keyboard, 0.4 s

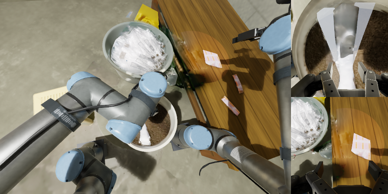R 460 331 398, -9 86 50, 98 -1 20, 88. L 21 557 81, -7 99 -14, 98 10 18, 53. Camera 972, 7 94 33, 100 -8 0

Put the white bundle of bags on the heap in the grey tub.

L> d2 f17 s7
